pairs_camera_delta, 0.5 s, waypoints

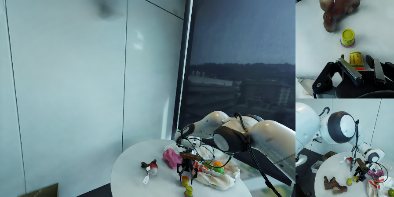R 264 574 821, -22 90 -38, -95 -10 31, 69. Camera 702, 8 -99 -15

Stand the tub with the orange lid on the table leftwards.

position x=-3 y=+13 z=+6 rotation rx=+0.2 ry=-1.0 rz=+0.5 grip=-6
